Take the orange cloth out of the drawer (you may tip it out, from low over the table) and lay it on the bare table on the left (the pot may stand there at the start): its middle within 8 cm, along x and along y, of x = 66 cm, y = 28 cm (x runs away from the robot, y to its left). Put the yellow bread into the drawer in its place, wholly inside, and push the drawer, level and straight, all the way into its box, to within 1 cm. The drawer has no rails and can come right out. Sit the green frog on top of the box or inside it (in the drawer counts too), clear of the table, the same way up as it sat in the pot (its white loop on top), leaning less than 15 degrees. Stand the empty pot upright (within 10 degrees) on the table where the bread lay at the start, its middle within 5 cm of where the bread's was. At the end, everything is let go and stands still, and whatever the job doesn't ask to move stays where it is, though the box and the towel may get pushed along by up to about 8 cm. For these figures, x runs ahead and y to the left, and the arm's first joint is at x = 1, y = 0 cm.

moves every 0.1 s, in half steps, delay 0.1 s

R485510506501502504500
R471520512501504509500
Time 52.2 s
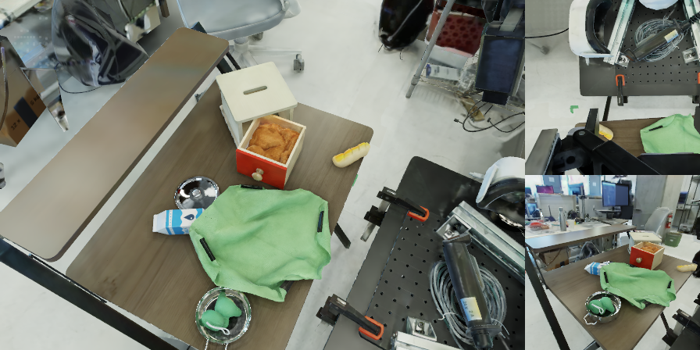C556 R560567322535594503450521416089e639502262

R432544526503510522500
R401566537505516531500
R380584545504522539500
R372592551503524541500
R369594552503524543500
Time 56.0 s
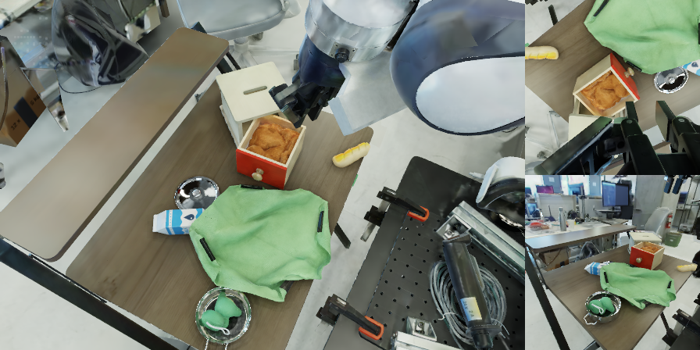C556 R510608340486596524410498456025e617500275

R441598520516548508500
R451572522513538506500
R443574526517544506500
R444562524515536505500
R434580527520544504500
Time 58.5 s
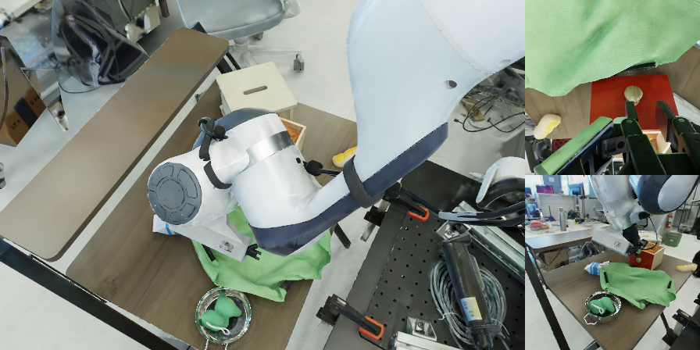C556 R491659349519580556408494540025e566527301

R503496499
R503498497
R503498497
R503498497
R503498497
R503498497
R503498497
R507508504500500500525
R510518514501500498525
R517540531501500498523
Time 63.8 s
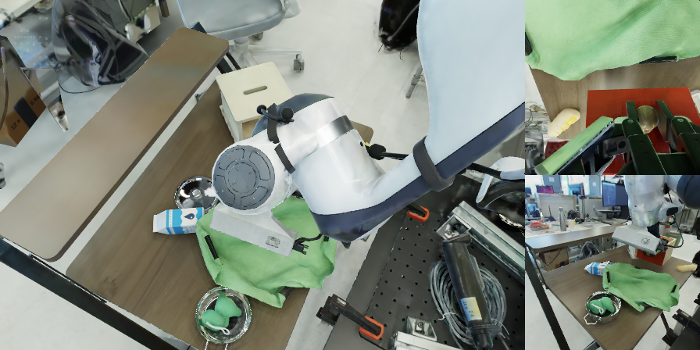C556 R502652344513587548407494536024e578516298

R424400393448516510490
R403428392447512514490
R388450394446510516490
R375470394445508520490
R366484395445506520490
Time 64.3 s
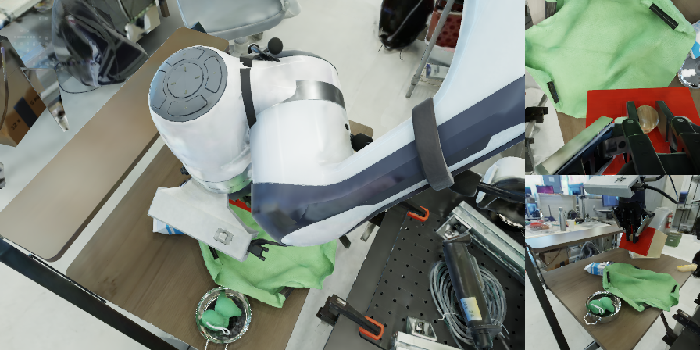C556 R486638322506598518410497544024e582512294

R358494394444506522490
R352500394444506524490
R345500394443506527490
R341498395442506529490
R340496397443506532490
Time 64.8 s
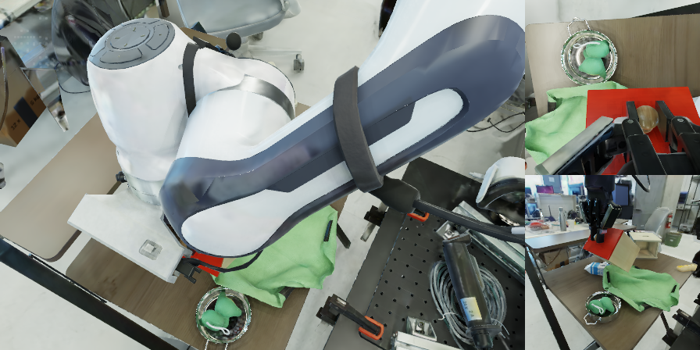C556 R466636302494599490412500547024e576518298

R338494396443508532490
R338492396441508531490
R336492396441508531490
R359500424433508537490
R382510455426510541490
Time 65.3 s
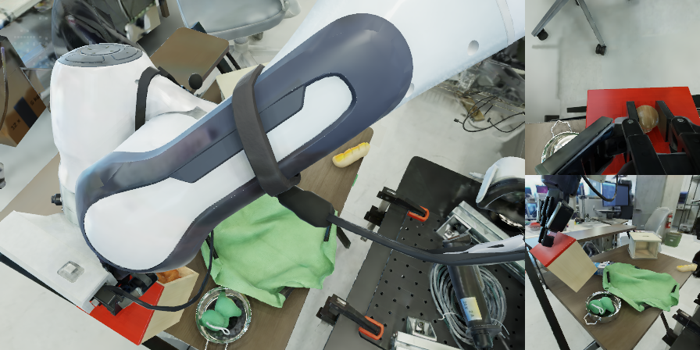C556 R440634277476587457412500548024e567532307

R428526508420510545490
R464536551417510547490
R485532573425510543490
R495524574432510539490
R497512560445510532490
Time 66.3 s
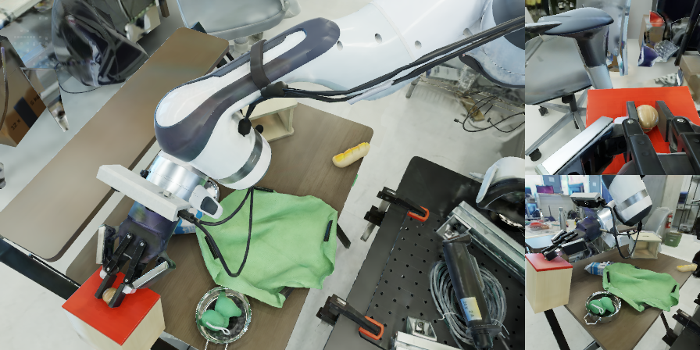C556 R439645286453531418413499550024e574567339

R493492534473506512490
R489490526480506508490
R487488519485506506490
R487486515489504503490
R489486515489504503490
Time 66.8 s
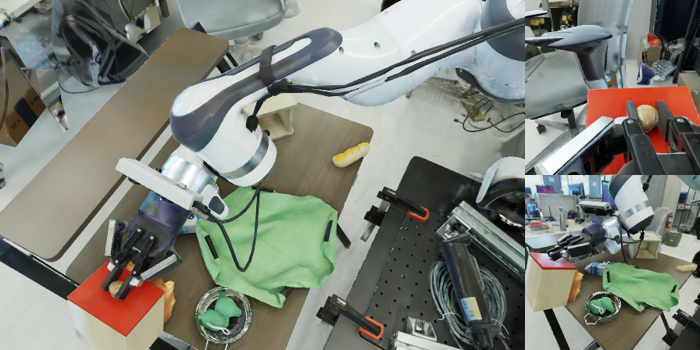C556 R440645288451523416413499550024e576573342

R490490518491504501490
R492496516491504501490
R494500511496504501490
R498502506
hold
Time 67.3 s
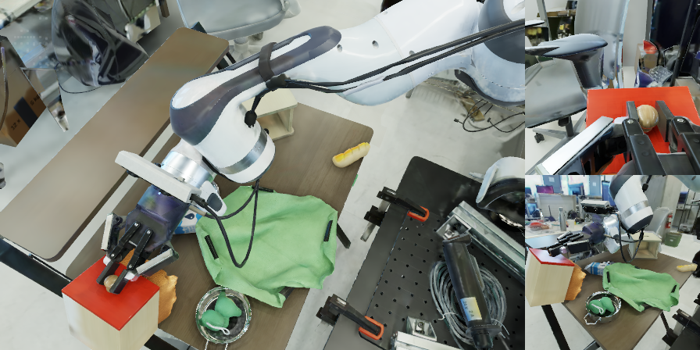C556 R438644291449519416415500552024e576574342

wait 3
R505492504495500503490
R508484509487500506490
R506460506484500510490
R503442503482500511490
R493418489489500507490
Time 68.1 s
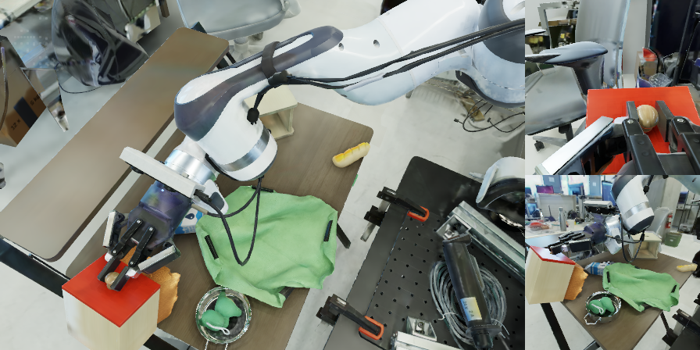C556 R439640292448512415415501552024e577574343

R487404477497500501490
R482384458516498490490
R483370448533498477490
R507384466556494464490
R531402489576490454490
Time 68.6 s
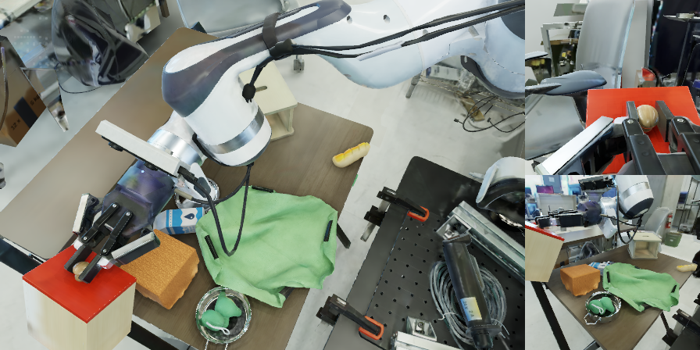C556 R435618287450513414414500550024e578564340

R573454534590484450490
R607502579598480450490
R633534613600476453490
R644548632598476457490
R646548632597476460490
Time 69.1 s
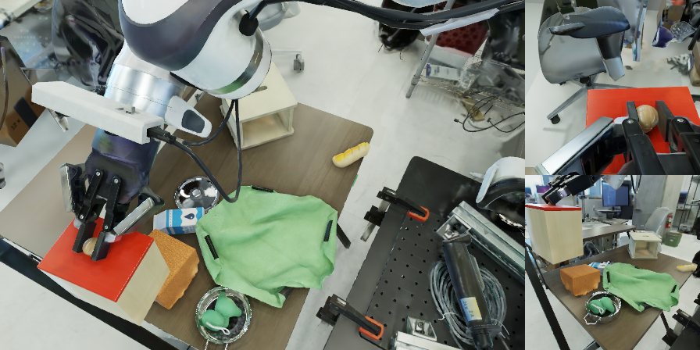C556 R446612293469558425407498537024e580536328

R642542627598476465490
R639534621598474471490
R640528620599474476490
R642524620601472481490
R645520623602472485490
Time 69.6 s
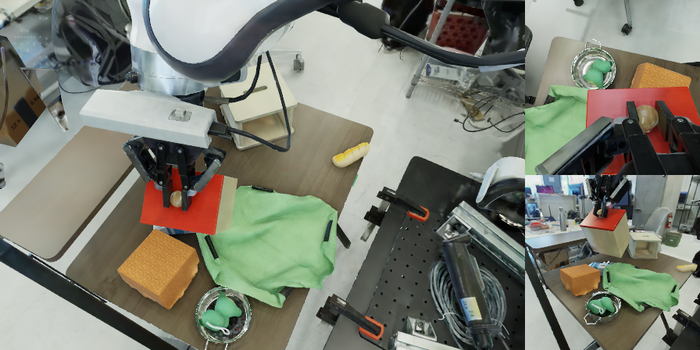C556 R472622317495595468401501516024e586519312

R640516624601472493490
R637514621599470499490
R636510616597468505490
R634508611596468508490
R619502592585470511490
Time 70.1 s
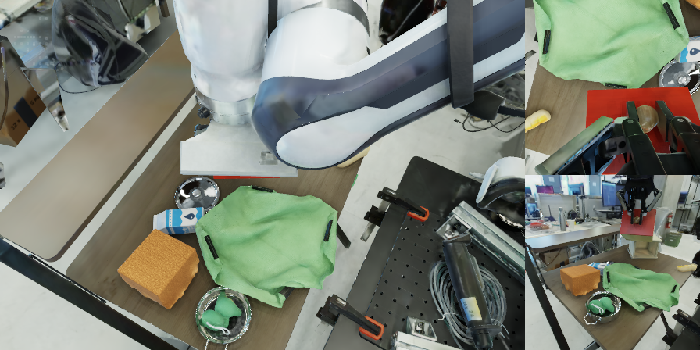C556 R495628341501597526400502498024e594508298

R603498572572470513490
R571492540551476512490
R546486521536480512490
R518482502522484509490
R502480492514488509490
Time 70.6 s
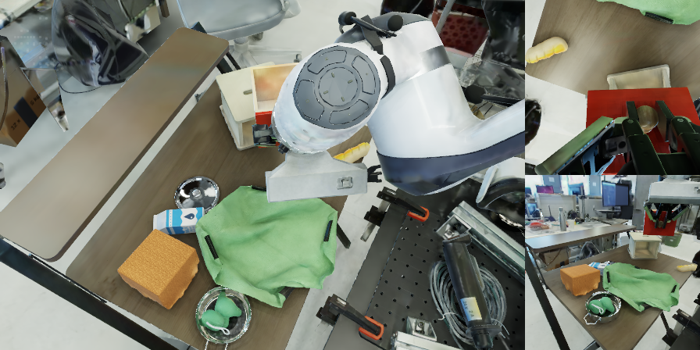C556 R511631353495583555401503488024e601504290

R492480487508490509490
R490482486506490508490
R488484486504490508490
R488484486504490508490
R492486487504492506490
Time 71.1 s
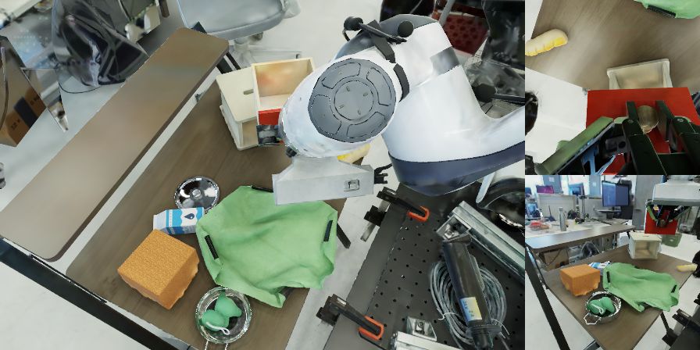C556 R510629353492582557401501486024e602503289

R496490492503494505490
R499494496
hold
hold
hold
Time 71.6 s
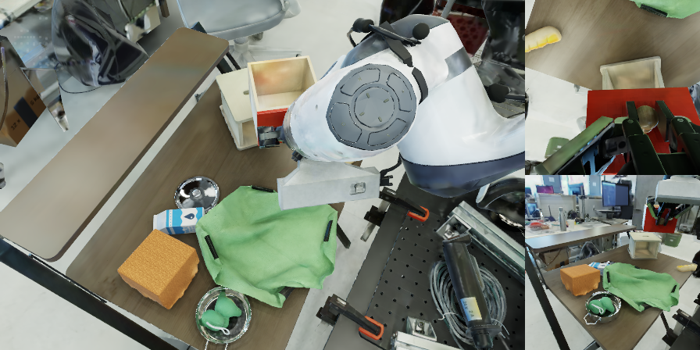C556 R510628351489581558401499483024e603503287

R497504501
R497504501
R497504501
R497504501
R497504501
R497504501
R497504501
R498518499494500498490
R499532496490500497490
R499570489478500497490
R499600485466500495490
R499624485460500493490
R498634487458498493490
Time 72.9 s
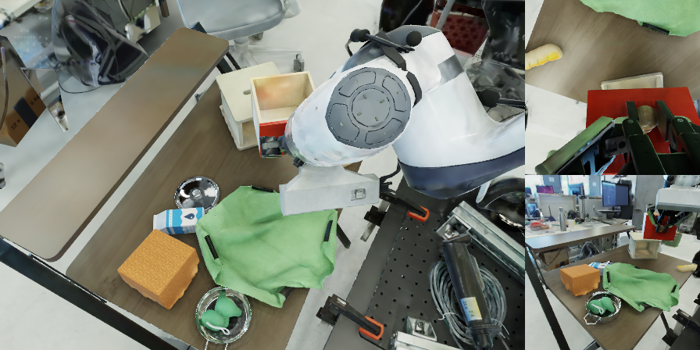C556 R512638349490587549401499483024e599505293

R491630495468498494490
R485622499476498496490
R482604505482498496490
R479586508484500499490
R478564510485500499490
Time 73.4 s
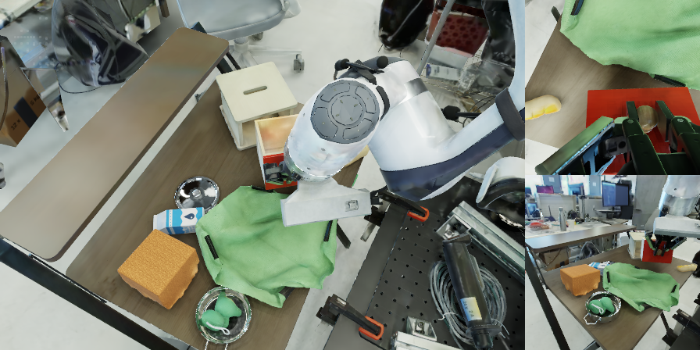C556 R513659348493594534401499483024e592512307

R478546510485500499490
R482528509490498499490
R485514508492498499490
R490506505494500500490
R493504502
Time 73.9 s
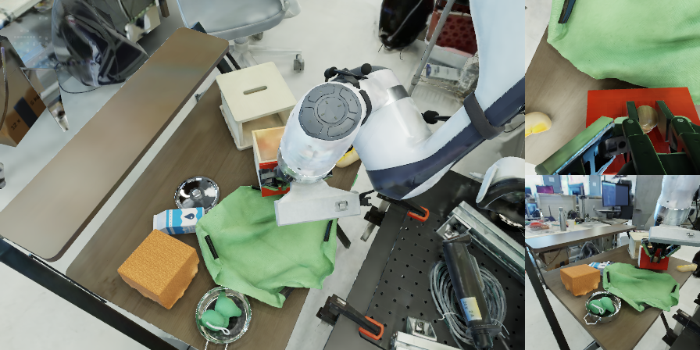C556 R511664349493595531401499483024e589517313

R494504498
R494504498
R496504499
R497506497
R499506497
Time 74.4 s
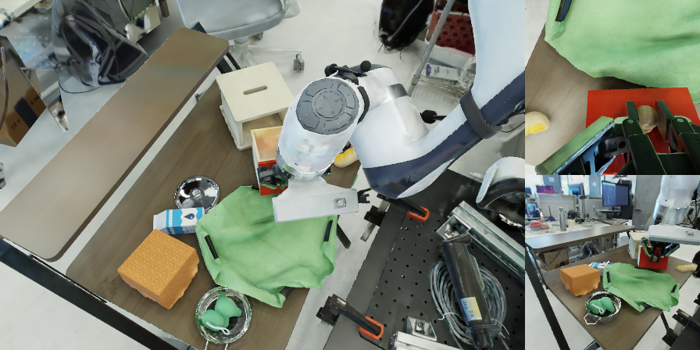C556 R510664350493595529401498483024e589517313

R499506496
R499504496
R501504496
hold
R498498506
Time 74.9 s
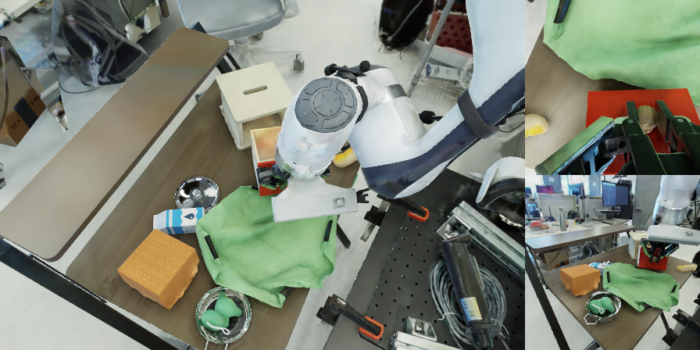C556 R510665349493596528401498483024e589518314

R496494513
R490492524
R487492534
R486492537
R486490537
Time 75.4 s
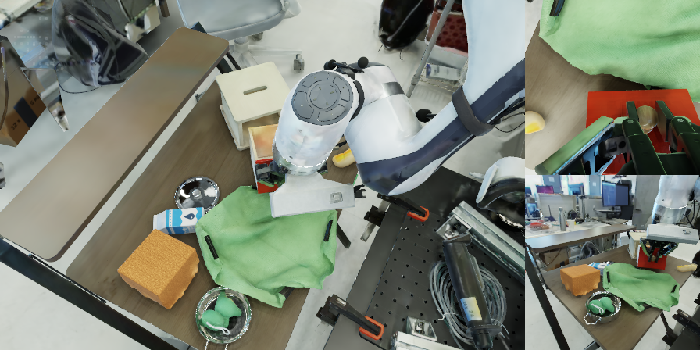C556 R509665352493596527402498483024e589519316

R487490532
R487490527
R486490518
R484490511
R485490508505500497490
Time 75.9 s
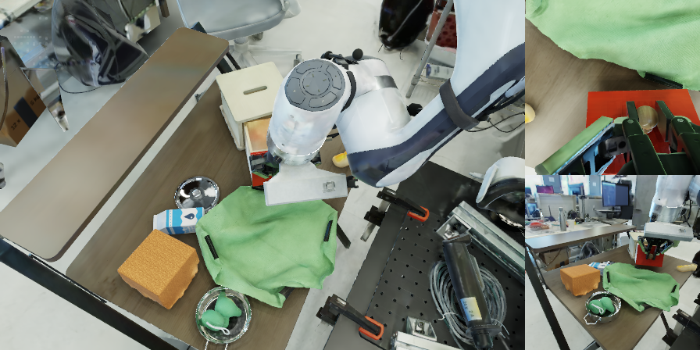C556 R506665356492596526402496483024e588520318

R487490506506498496490
R493488508504494495490
R499486510504490495490
R504484512501486496490
R508484515501486496490
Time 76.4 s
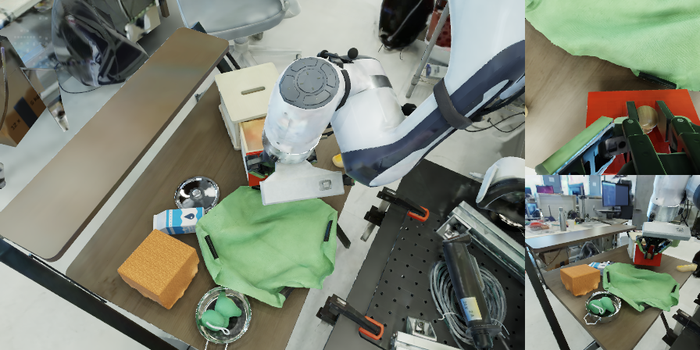C556 R505664356492596526402497479024e588521318

R508484513503486497490
R507484511504486499490
R504486506510490501490
R502486501515494505490
R503488499519496506490
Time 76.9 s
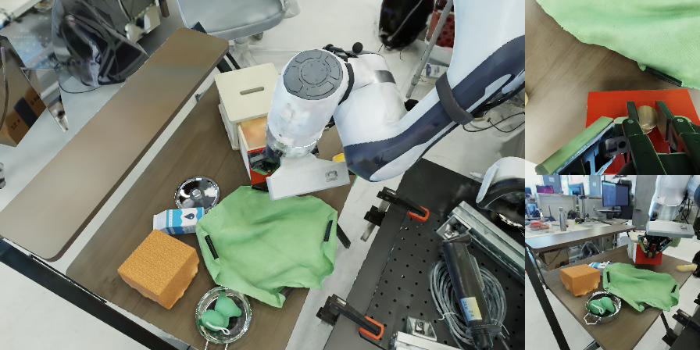C556 R505664358491596526404499472024e589521319

R505490497523498507490
R505492497523500506490
R503492499525500506490
R501492503525502508490
R503492505525502508490
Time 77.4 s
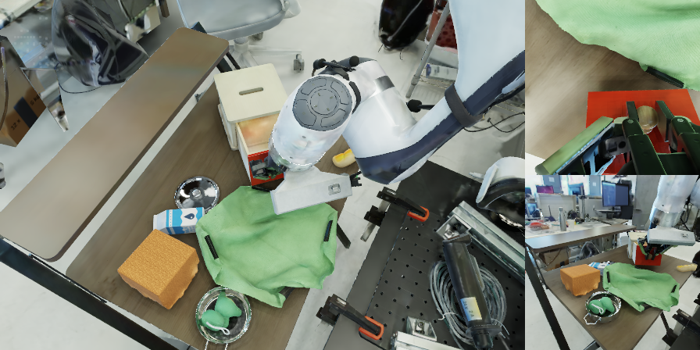C556 R506666357488593536404499470024e586521317

R502494507525502508490
R501496509525502508490
R503496511525502506490
R501496515525502506490
R500496519527502507490
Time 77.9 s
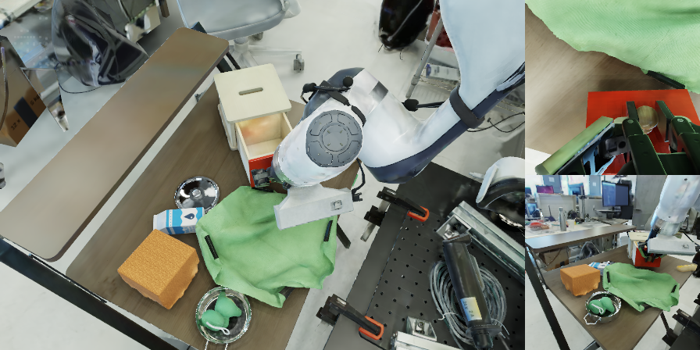C556 R506668357484588545405498470024e583522316

R496496524527502507490
R496496526529502507490
R493496527529502509490
R493500529527502509490
R491500529525502508490
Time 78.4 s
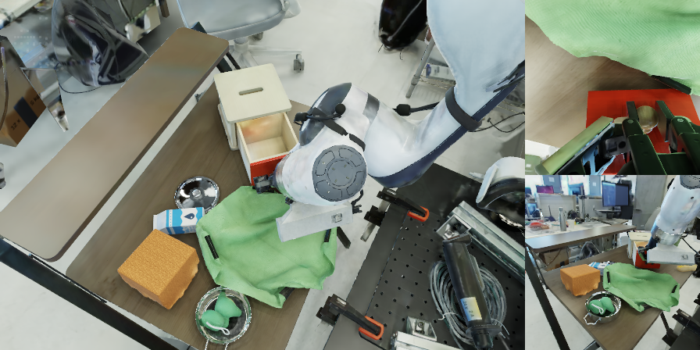C556 R506672358483583554405500470024e580524315

R489502526520502509490
R488504523516502508490
R491500522513500506490
R491496522511500506490
R491496520511500504490
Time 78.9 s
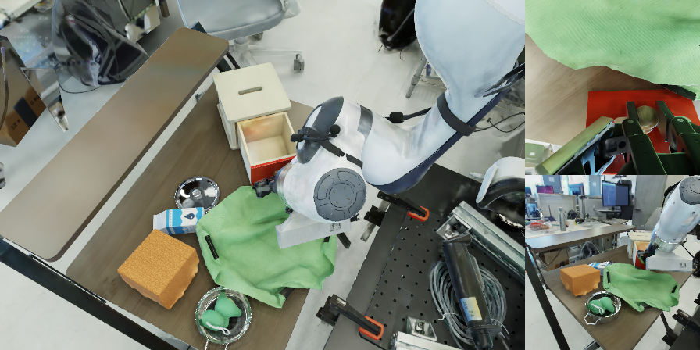C556 R506674358482580557404499471024e578525315

R493496521510500503490
R493496521510500503490
R494496519510500503490
R494494517510500503490
R494494511508500502490
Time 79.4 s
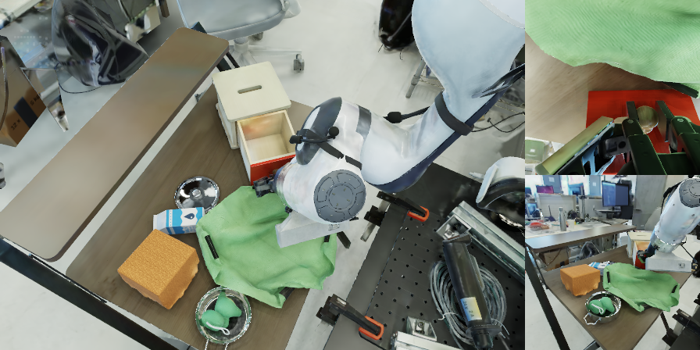C556 R506674360481578560404499471024e578526315

R496494507
R497494503
R497494503
R497494501
R497494501
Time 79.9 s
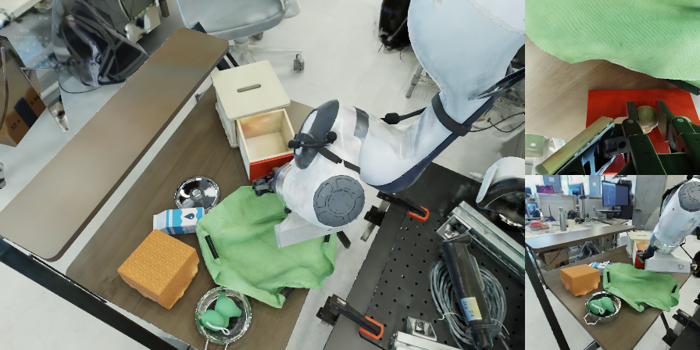C556 R505674361481577561404499471024e577526315

R498494499
R500494500
R500494500
R500494500
R500494500
R501496498
R501496498
R501496498
R497496497500502500490
R493494496500504500490
R490494492
R488496492
R489496494
R490498497
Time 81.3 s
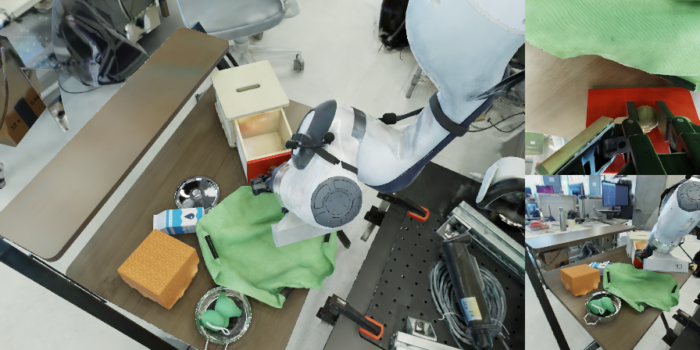C556 R504673361480576562404499471024e576526314

R493500502
R496502507
R499504510496500499490
R502506513
R503508511
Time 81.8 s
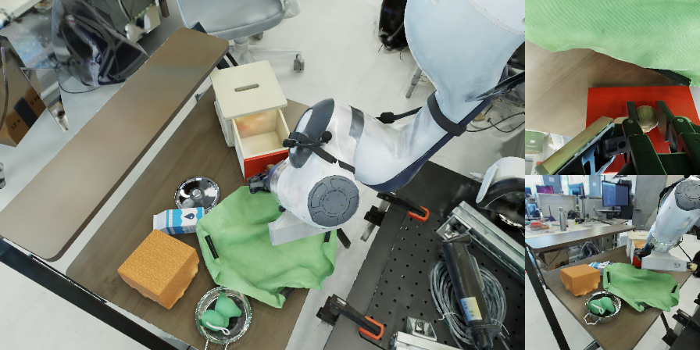C556 R502672362480576562404498471024e576526314

R503508509
R503510505495498496490
R503510503495498496490
R504510501495498496490
R504512501495498496490
R502512501494498498490
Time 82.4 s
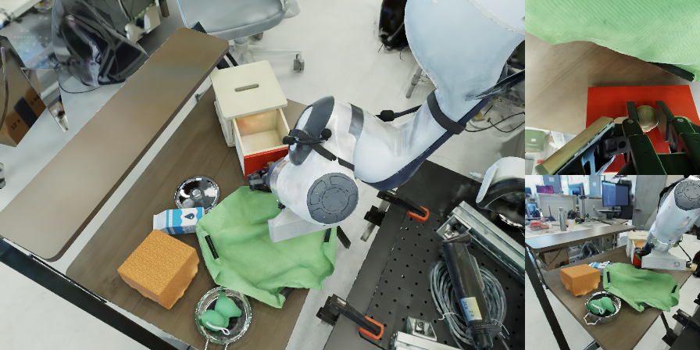C556 R502672363480575563404499471024e576526315

R503512499494498498490
R501510496
R501508496
R500508494
R500508494
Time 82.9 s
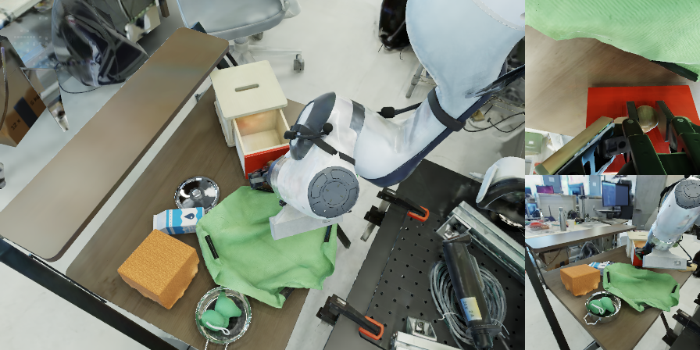C556 R503672364480576562404499470024e577526315

R500508494
R500506494
R500504494
R499502496
hold
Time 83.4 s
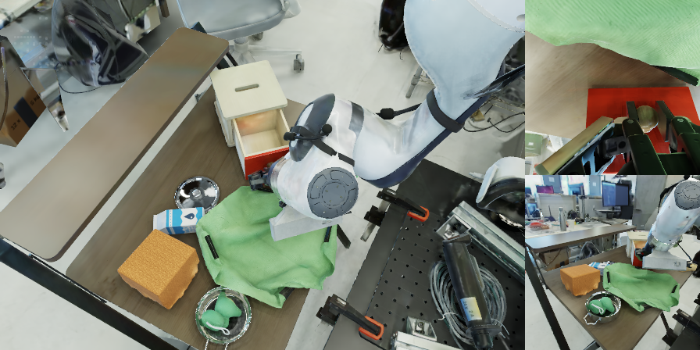C556 R503673363480577561405499470024e576527316

hold
hold
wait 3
R502496501500502500523
R502496501500502500523
R502496501500500500523
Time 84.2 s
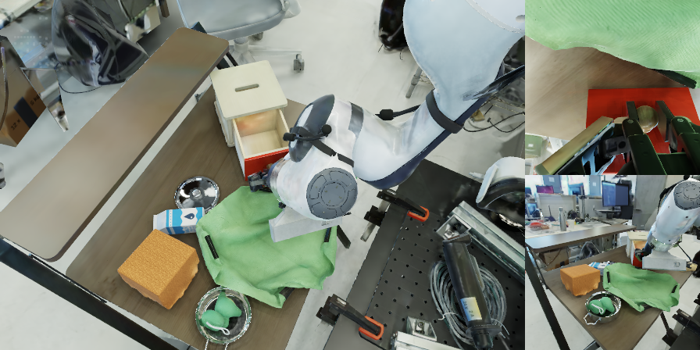C556 R503673363481577560404499471031e576527316

R501496503502500501516
R504482493502500501506
R508466484
R521434473496512499500
R537402464490524497500
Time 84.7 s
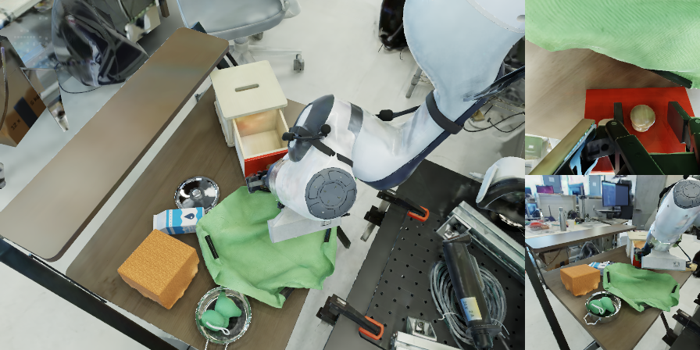C556 R502672361481578560404498472047e578525314

R552388475480544496500
R562388491474556496500
R573402507470566496500
R583420517467570498500
R595442525466572500500
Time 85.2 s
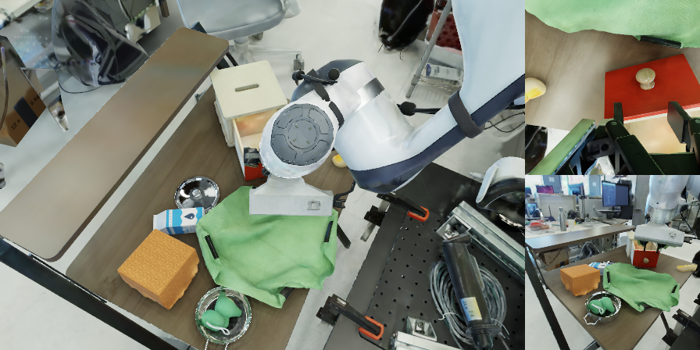C556 R508655361501588547400497508047e586516309

R603458525466574501500
R613474529467574506500
R619484529466574508500
R625490530467574510500
R627494529468574513500
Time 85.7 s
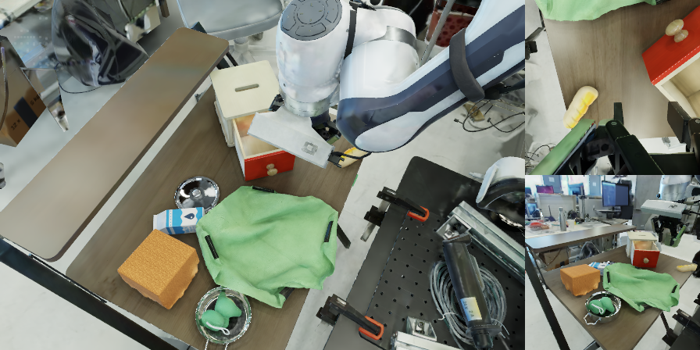C556 R524650370509597521416497554047e596512309

R625500529472574516500
R623506528472574520500
R609530521479560518500
R596552515485546514500
R567558501492528506500
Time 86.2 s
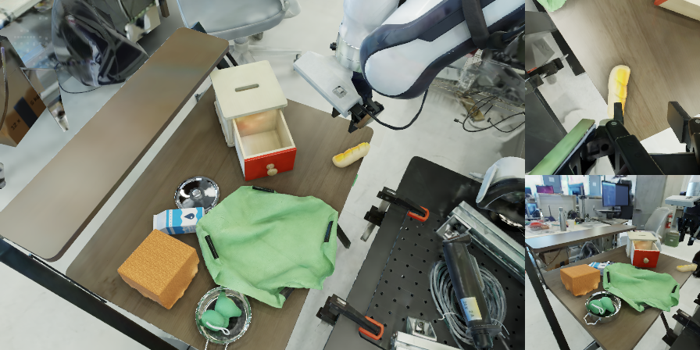C556 R544652380500600502446498584047e603511313

R540556488493514502500
R517542480496506499500
R507526479
R506514481
R508510484
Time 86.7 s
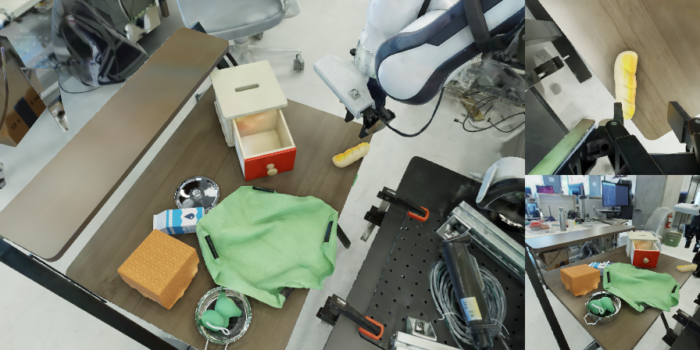C556 R548658381498600501450498587047e605513316

R508508482
R508508484
R506504487
R502502492
hold
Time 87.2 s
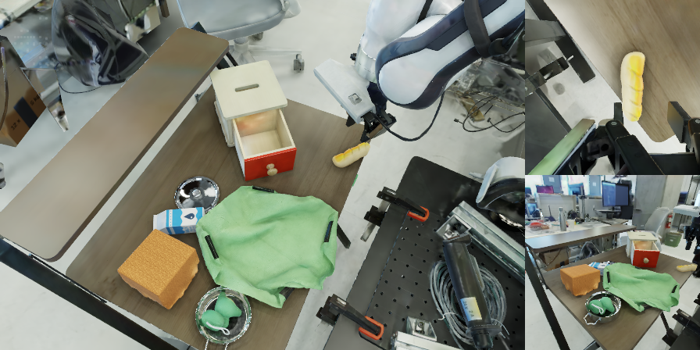C556 R549660378499600500451500587047e604513316

hold
R504496501
R504496501
R504496501
R502496501
R502496501
R502496501
R502496501
hold
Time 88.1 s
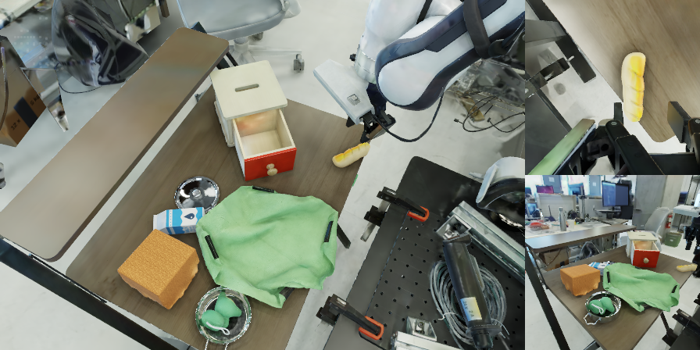C556 R549659379500600500451500587047e604512316

hold
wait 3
R504516499
R504530501
R505552504498502499500
R502570507
